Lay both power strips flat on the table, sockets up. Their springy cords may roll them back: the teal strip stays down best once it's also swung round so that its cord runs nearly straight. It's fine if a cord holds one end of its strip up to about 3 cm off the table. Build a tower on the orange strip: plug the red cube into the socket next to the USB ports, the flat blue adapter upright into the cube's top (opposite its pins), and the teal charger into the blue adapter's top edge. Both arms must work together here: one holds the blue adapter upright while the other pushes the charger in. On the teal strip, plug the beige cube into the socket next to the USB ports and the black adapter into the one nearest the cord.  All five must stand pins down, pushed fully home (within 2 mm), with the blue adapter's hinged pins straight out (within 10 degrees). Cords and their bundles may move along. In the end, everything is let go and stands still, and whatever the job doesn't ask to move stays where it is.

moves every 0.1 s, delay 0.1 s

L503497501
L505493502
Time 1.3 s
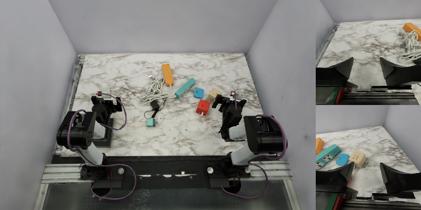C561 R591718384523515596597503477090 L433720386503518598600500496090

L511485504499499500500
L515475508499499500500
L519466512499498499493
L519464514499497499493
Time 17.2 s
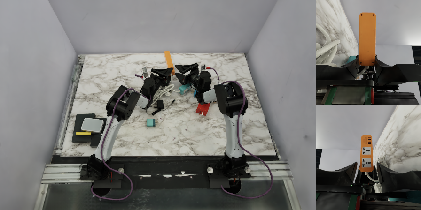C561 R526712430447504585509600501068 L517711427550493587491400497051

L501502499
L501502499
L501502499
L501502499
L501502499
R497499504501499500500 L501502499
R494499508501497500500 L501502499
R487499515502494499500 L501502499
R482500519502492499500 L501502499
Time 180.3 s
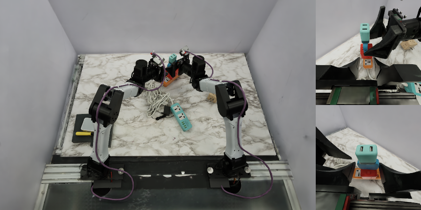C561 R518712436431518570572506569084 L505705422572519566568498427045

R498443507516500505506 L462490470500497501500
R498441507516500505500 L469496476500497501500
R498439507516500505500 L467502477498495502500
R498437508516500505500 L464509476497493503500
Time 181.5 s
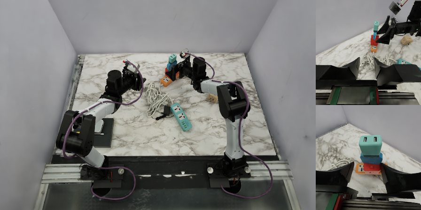C561 R520711430431520569571507570089 L474691400556518581582500443045

R524436486518499506500 L454526474489486504500
R526434487519500506500 L456529475488486504500
R526432487520500506500 L455529474488486504500
R526432486520500505500 L455528473488486504500
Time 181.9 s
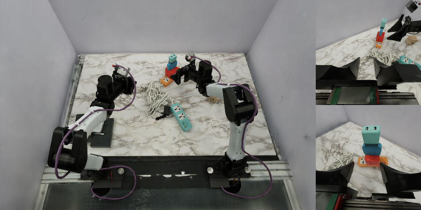C561 R527709424431521570572509569089 L463688394547520586588500452045

R524435485520499505500 L457530473487486504500
R520438489519499504500 L457530473487487504500
R515441494519499504500 L461532475487488504500
R511445498519499504500 L464535477486489504500
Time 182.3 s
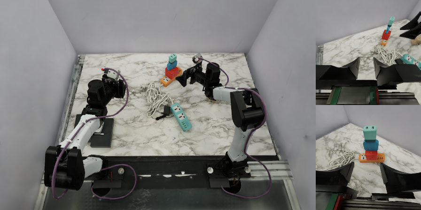C561 R533705418432519570573509568089 L451686387536522591593500463045

R509448498518499503500 L470536480487491504500
R509449500518499503500 L476535483487492504500
R507448502518499503500 L479535485488493503500
R505448504519499503500 L482534487488494503500
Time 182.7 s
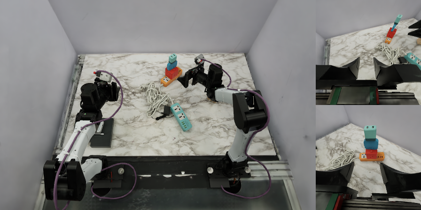C561 R535705416431519570572509568089 L444686382529525592595500470045

R504450505518499503500 L483533489489495503500
R504452505518499503500 L484533490489495503500
R504452505518499503500 L485532490490496503500
R504454505517500503500 L486531490490496502500
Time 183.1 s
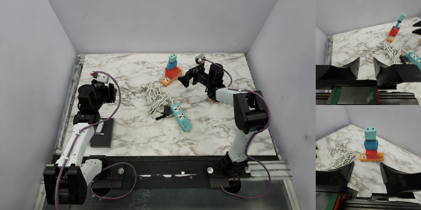C561 R535702417431516570572507569089 L441686381526527593596500473045

R502463504514500502500 L487531490490496502500
R500477503510500501500 L490531492490497502500
R499491503506500501500 L493531494491498502500
R500499503 L494532495491498502500
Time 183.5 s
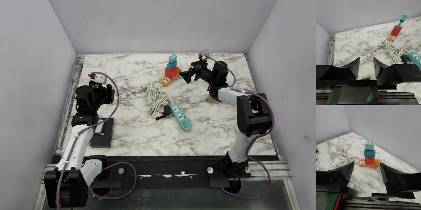C561 R536691417430506572572500570089 L439686379524528593597501475045

R500503502 L494531496491498502500
R500507501 L494530496491498502500
R500509500497500500500 L495529496492498502500
R500509500496500499500 L495527497492498501500
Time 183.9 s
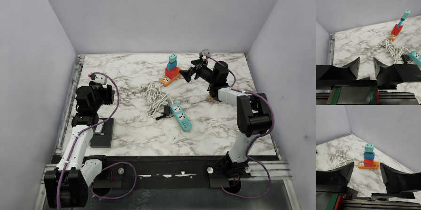C561 R536690418430503572572498570089 L439689379524530593597501475045

R500509501497500499500 L497520498494499501500
R500509501497500499500 L497510500497499500500
R500508501497500499500 L499502500
R500507501497500500500
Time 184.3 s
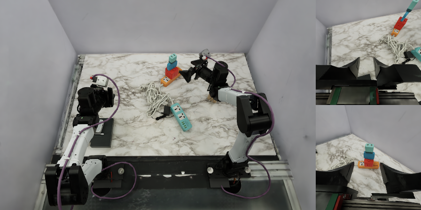C561 R536691418430504572572498570089 L438695378522536591597500476045

R500504500 L501498501
L501497501
L501496501
L501496501
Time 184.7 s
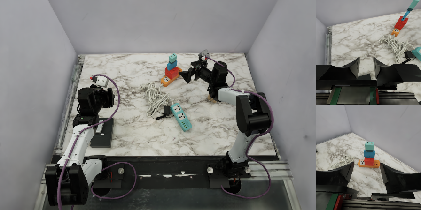C561 R536692418430506571572500570089 L438695378522536591597500476045

L501496501
R500498501 L501496501
R500498500 L501497501
R500498500 L500496501
R500498501 L500497501
R500498500 L500497501
L500498501
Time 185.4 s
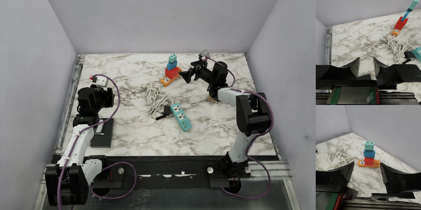C561 R536692418430506572572500570089 L438694378522535591597500476045

hold
R500498500
hold
hold
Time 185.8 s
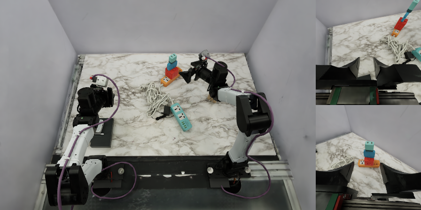C561 R536692418430506571572500570089 L438694378522535591597500476045

R497499497500499497493
R495500494499497494493
R491501488498494489482
R486499482498491485487
R482493478500489482478
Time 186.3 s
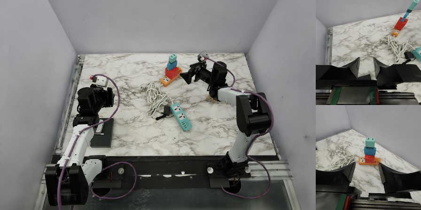C561 R536697416430514570570499571071 L438694378522535591597500476045

R480488475501487481486
R478491472501486480481
R479497471499486480490
R481504470498486479487
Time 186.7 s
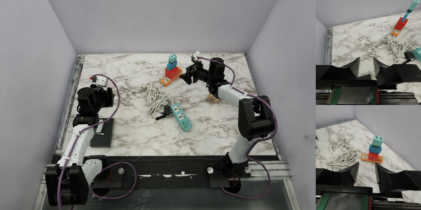C561 R531695411426526562561489578049 L437694378522535591597500477045

R482506469497486478493
R482506468497485477491
R483506468498485475495
R484507466498485474494
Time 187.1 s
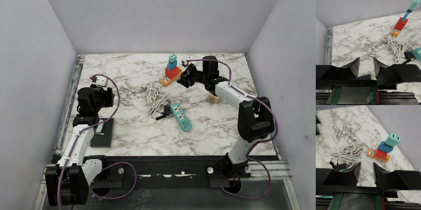C561 R525699404424543549547483587039 L437694378522535591597500477045

R485511465497485473500
R486515464496485472500
R487519464496485472500
R488525465495485471500
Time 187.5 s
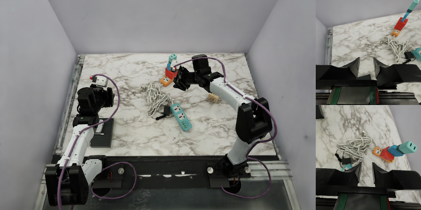C561 R518699395429560538529476593036 L437694378522535591597500477045

R490531464493485470500
R491532464493485470500
R492529464493485470500
R492527464494485470500
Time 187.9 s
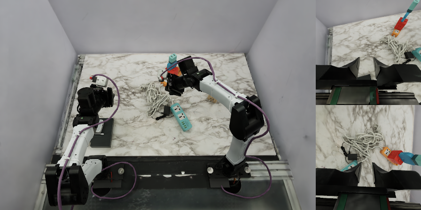C561 R512706387441577525510477597036 L437694378522535591597500477045

R492526464494485470500
R494527464494484470500
R495528463494484470500
R497529464494484470500
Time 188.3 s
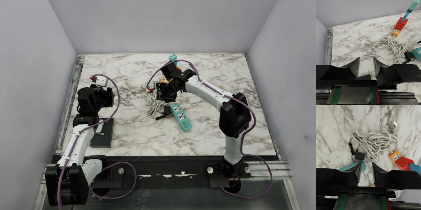C561 R506713378459590513490481598036 L437694378522535591597500477045

R498527465495485471500
R502520473496488476500
R505517476497490479500
R506513480497491481500
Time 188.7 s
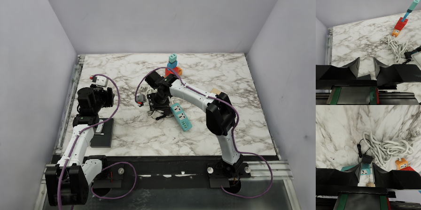C561 R501721370477597505475489596036 L437694378522535591597500477045

R505511482497492483500
R504511483497492484500
R505510483497492486500
R505507482497492487500
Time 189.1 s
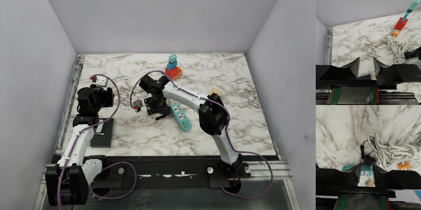C561 R500725368487599503470494595036 L437694378522535591597500477045

R505505485498493488500
R504505486498493489500
R505506486498493489500
R505505486498494489500
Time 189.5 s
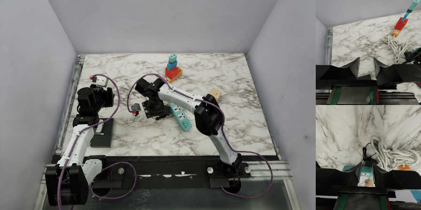C561 R499726366492600502467496594036 L437694378522535591597500477045

R506503488498495491500
R506500490498495493500
R508499492498496493500
R507499492498496494500
